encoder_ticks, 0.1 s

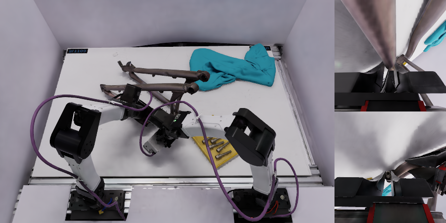R joints 57 113 73 -29 9 -81, 285 24 30, 33 21 -92, 61 70 38, 17. L joints -21 103 53 -11 17 -75, 334 87 28, 34 -44 -83, 66 -52 54, 28. Camera -176 24 953, 51 1 -86, 0 -100 -2
2699,3333,2873,1720,2156,1123,17,1806,3223,2652,1926,2239,1193,28

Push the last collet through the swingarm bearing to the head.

2699,3333,2872,1721,2156,1121,30,1813,3225,2662,1921,2237,1196,0
